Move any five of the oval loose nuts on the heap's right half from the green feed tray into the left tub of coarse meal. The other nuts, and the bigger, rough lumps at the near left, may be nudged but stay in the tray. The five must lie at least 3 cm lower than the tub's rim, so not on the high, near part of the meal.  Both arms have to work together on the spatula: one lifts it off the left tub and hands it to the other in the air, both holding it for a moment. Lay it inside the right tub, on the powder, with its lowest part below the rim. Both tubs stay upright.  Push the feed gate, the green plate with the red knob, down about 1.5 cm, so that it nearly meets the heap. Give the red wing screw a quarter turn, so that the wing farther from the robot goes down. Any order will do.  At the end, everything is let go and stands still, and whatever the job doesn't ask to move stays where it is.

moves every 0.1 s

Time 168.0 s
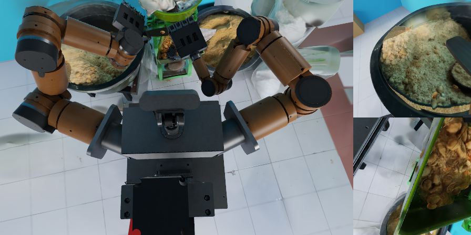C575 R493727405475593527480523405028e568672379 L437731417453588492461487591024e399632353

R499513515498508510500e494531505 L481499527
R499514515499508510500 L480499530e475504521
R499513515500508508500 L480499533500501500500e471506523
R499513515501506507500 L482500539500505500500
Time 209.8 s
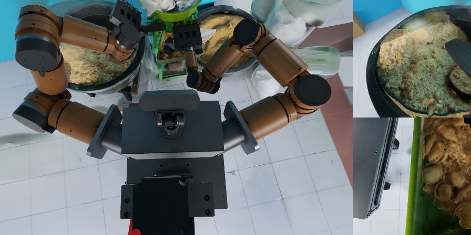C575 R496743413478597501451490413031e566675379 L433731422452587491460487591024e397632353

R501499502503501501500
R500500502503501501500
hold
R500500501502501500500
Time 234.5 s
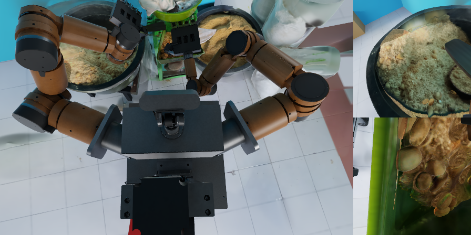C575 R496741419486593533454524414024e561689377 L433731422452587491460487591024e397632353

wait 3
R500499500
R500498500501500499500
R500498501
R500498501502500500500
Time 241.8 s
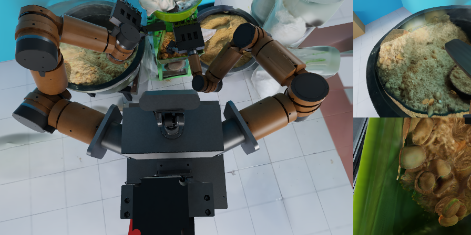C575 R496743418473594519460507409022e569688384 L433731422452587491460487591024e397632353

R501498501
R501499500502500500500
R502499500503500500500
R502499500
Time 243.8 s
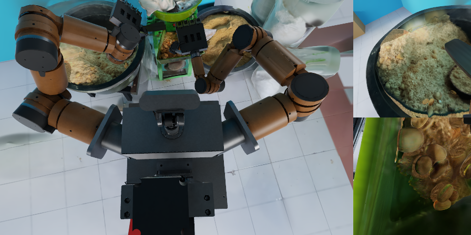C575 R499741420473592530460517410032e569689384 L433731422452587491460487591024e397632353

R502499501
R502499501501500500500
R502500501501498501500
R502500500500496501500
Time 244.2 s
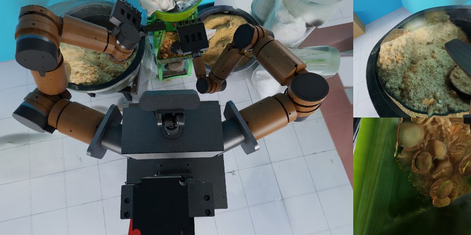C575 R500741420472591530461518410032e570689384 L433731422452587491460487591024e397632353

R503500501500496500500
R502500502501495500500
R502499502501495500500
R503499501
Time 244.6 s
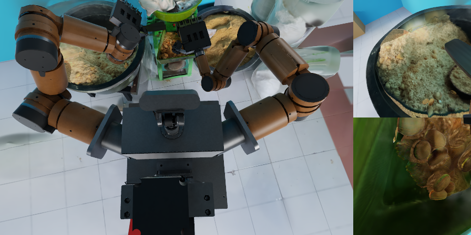C575 R501740421470591528468518407032e574687387 L433731422452587491460487591024e397632353

R502500501500496501500
R502501500499493502500
R504501501499493501500
R503501502499493501500
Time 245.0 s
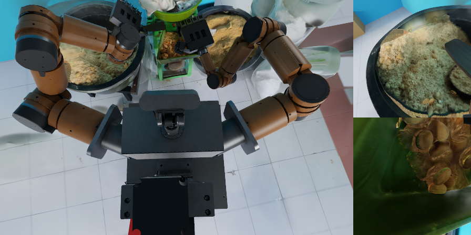C575 R501741420465591524477516404032e579684390 L433731422452587491460487591024e397632353

R502500502500496501500
R503500501500494501500
R502501499499490501500
R504501501499491501500
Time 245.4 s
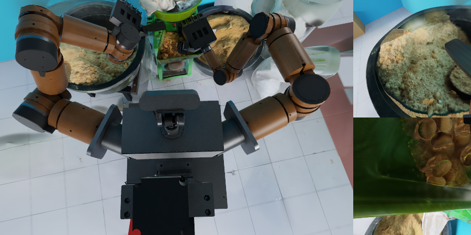C575 R502741420461590518489515402032e585681392 L433731422452587491460487591024e397632353

R503501501499494501500
R502501501500494500500
R502501500500490501500
R503501501500489501500
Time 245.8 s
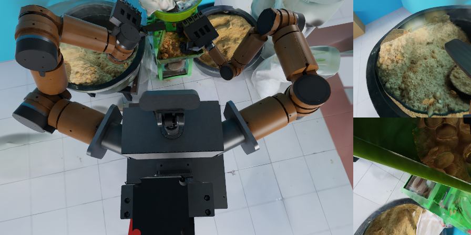C575 R502741420457590512502514401032e591678394 L433731422452587491460487591024e397632353

R503502502499491500500
R503502501499491500500
R502501500499490501500
R502501501500494501500
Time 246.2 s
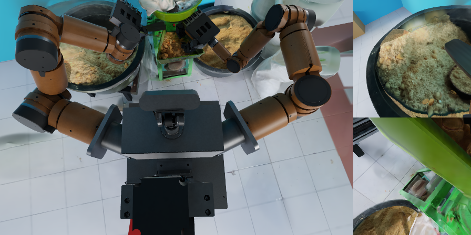C575 R503742419455589504516512402032e597675395 L433731422452587491460487591024e397632353

R503501501500495500500
R501502499499492500500
R502501501499491501500
R502501500499493501500
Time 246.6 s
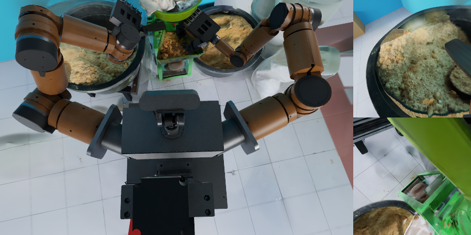C575 R503743419454589497527511404032e601673395 L433731422452587491460487591024e397632353

R502501501499495500500
R501502500499493500500
R501501500499492500500
R501501500499495500500
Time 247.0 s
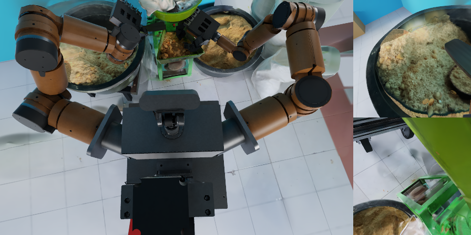C575 R504743419454589490537509407032e603672395 L433731422452587491460487591024e397632353

hold
hold
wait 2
R501501501
R502501501
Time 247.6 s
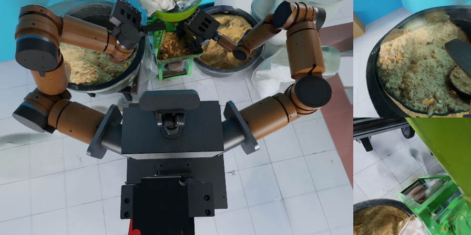C575 R504743419454588490538509408032e603672395 L433731422452587491460487591024e397632353

hold
R500501501499500499500
R501501501
R501500501
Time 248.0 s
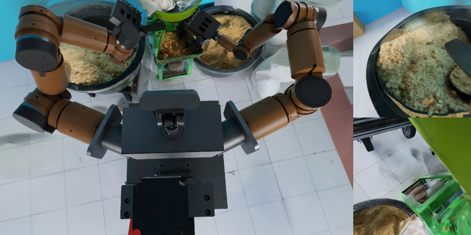C575 R504744420455589490538508408032e604671395 L433731422452587491460487591024e397632353

R500502501499500499500
R500502501498500498500
hold
hold
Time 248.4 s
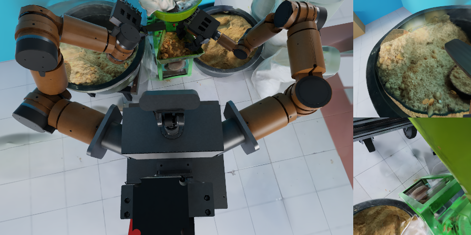C575 R504744420456589489538507408032e604670395 L433731422452587491460487591024e397632353

hold
hold
hold
R501502500
R501502500
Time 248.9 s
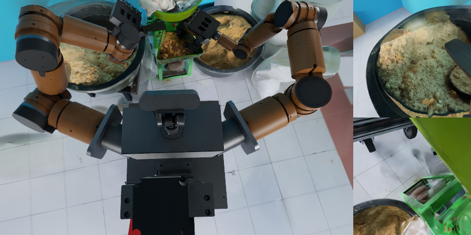C575 R505744420457589488538506408032e604671395 L433731422452587491460487591024e397632353

R500502500
hold
R500501500
hold
R500501500
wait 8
R500499500
R501498500
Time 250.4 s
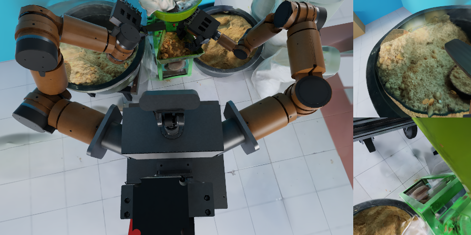C575 R505745420456589488538506408031e604671395 L433731422452587491460487591024e397632353

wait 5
R499501499
hold
R500501500
hold
R499501500
R499502500
hold
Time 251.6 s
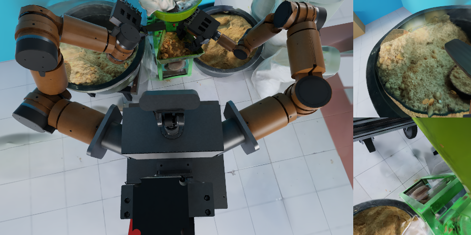C575 R505745420456589488538506408031e604671395 L433731422452587491460487591024e397632353

R500500500
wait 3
R500501500499500500500
R500502500498500499500
R500502500498500499500
R500501500498500499500
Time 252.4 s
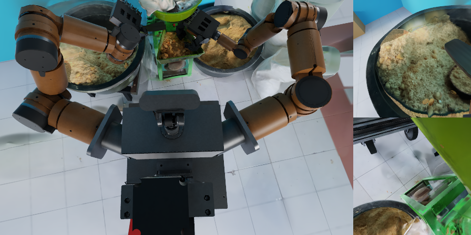C575 R504745420457589486538503408031e604670395 L433731422452587491460487591024e397632353

R500501501499500499486
R500501501500500500486
hold
R500500500
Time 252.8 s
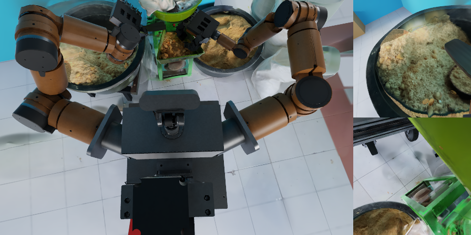C575 R504745420458589485538502408018e604670395 L433731422452587491460487591024e397632353

hold
R499500500
R498500500
hold
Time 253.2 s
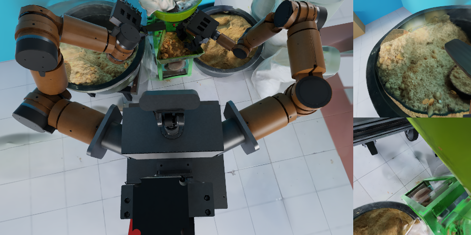C575 R504745419458589485538503408018e603670394 L433731422452587491460487591024e397632353

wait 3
R499499500
R500498500501499501500
hold
R500499500501499501514
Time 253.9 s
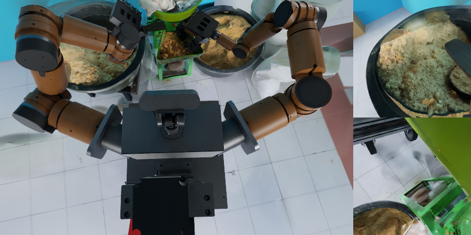C575 R503745419457589486539504408023e603670395 L433731422452587491460487591024e397632353

R500498500501498502514
R500498501501497502500
R501499501501496502500
R501500501500495502500
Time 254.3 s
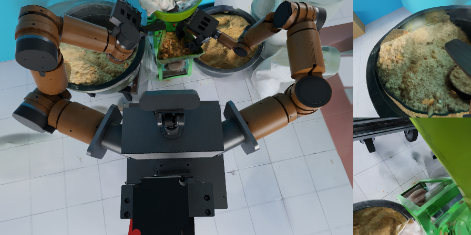C575 R503744419455588484544506410031e604672395 L433731422452587491460487591024e397632353

R501501501499496500500
R501502501
R500501500499499500500
R500501500
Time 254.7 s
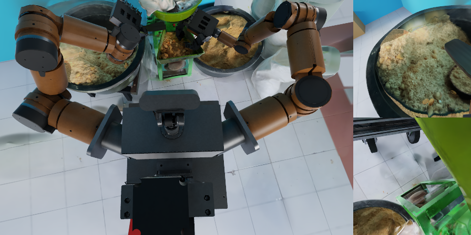C575 R504745419456588481547505412031e604672395 L433731422452587491460487591024e397632353

R500501501499500500500
R500502500
R500502500
R500500500
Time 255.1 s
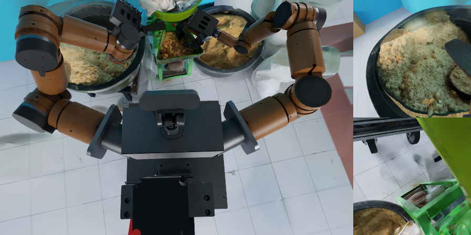C575 R504745420455587480547504412031e604672395 L433731422452587491460487591024e397632353

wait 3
R500501500499500499500
R500502500498500499500
R500501500497500499500
R500501500497500499500
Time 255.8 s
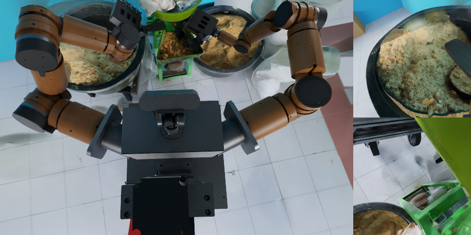C575 R504745420457587477547500412031e604671395 L433731422452587491460487591024e397632353

R500501500498500499500
R501502500
R501501500499500499494
R500501500499500499494
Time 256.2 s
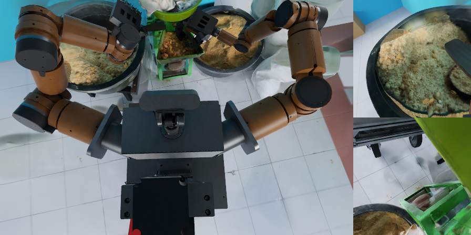C575 R504746420458587476547498412025e604670395 L433731422452587491460487591024e397632353

hold
hold
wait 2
R500500500501500499500
R500500500503500499500
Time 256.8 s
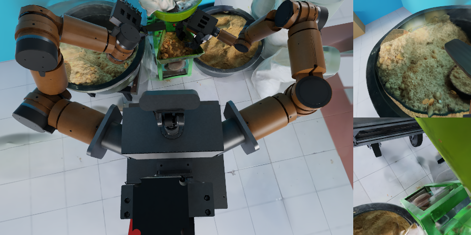C575 R504746420459588477547499412025e604670395 L433731422452587491460487591024e397632353

R500500500504500499500
R500499500504501499500
hold
R500500500501500499500
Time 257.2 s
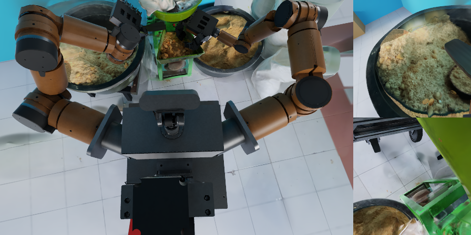C575 R504746420459590481546503411025e604670394 L433731422452587491460487591024e397632353

hold
R500501500
hold
R500501499
R500501499500500500494
R500501500500500500494
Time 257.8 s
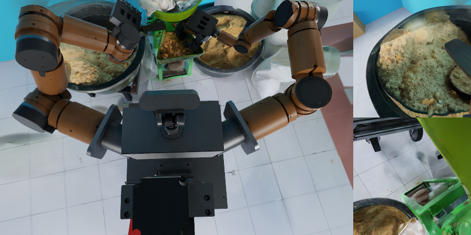C575 R504746420460590482546503411021e604670394 L433731422452587491460487591024e397632353

hold
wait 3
R500499500
R500499500500500501500
R500499500499500502500
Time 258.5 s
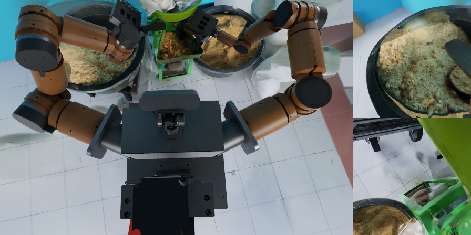C575 R504746420459589482546503411019e604670395 L433731422452587491460487591024e397632353

R500498499
R499497499499500502500
R499497499499500504500
R500497499500500503500
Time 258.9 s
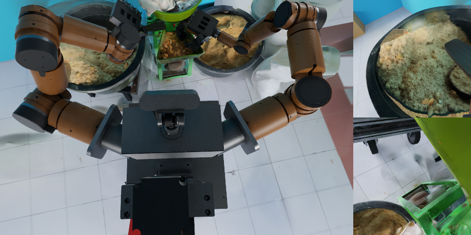C575 R504745419456588480546503411019e604671395 L433731422452587491460487591024e397632353

R499497499500500503500
R499497498500501503500
R500497497500501503500
R499498498
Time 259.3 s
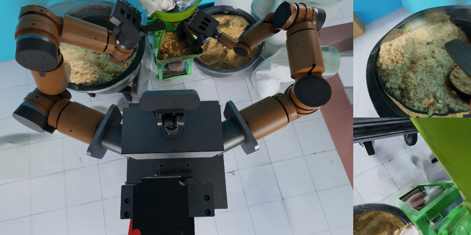C575 R503744418452586481545505411019e604673396 L433731422452587491460487591024e397632353

R500500500
hold
hold
R499498501499504500500
R499498501498508500500
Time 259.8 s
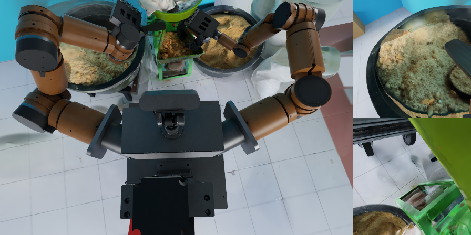C575 R503744419452586482543505410019e604673396 L433731422452587491460487591024e397632353

R499498500498505501500
R498498500499505501511
R498498500499507501511
R498498499498507501500
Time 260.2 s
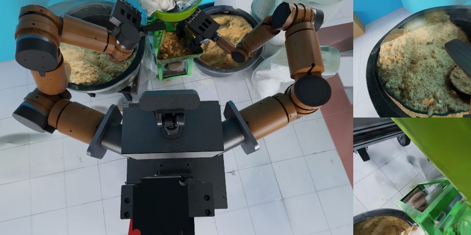C575 R503743419449585486532503405030e603674396 L433731422452587491460487591024e397632353

R499499500498506501500
R499498499498507501500
R498498500498509501500
R497499499497508502500
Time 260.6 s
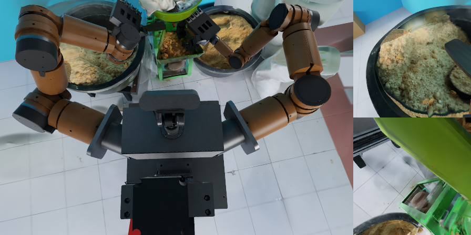C575 R502742420447584490520501402029e601676396 L433731422452587491460487591024e397632353

R498499499497506502500
R498499500498507501500
R498499500498510501500
R498498499497510502500
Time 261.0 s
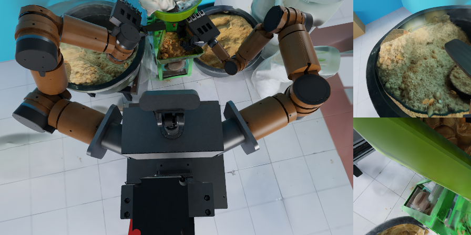C575 R502742420444583494506497400029e597679396 L433731422452587491460487591024e397632353

R498499499498506502500
R498499499499506501500
R498499500499509500500
R497499499499509501500
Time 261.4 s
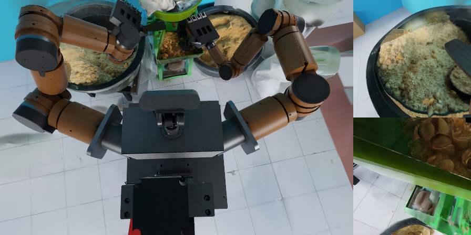C575 R501741420443582500494496400029e592682395 L433731422452587491460487591024e397632353

R497499499499507501500
R497499499500507501500
R497499499501507501500
R497500499500507500500
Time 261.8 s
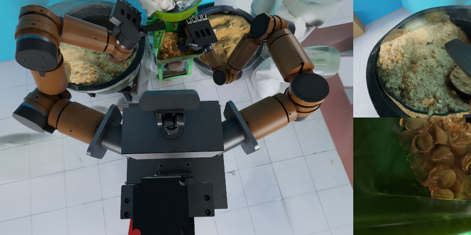C575 R500741420442581506484496401029e587686394 L433731422452587491460487591024e397632353

R498499500500507500500
R498499499500504500500
R498500499500504500500
R498499501500507500500
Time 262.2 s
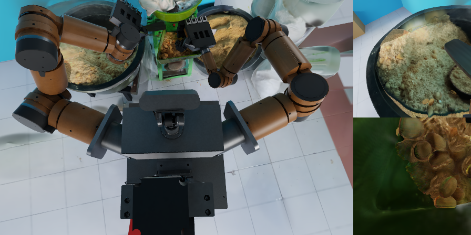C575 R500741420444582512474496404029e581689392 L433731422452587491460487591024e397632353

R497499500500508500500
R497499499500507500500
R497500499500507499500
R497500500500509499500
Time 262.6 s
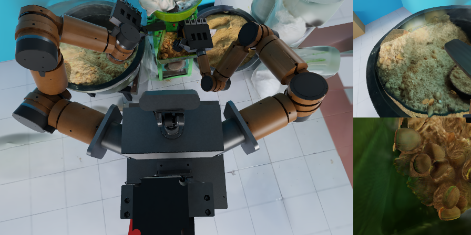C575 R499741420447583519462497408029e575693389 L433731422452587491460487591024e397632353

R497500500500509500500
R497500499500505500500
R498500500499504500500
R499501501499506500500
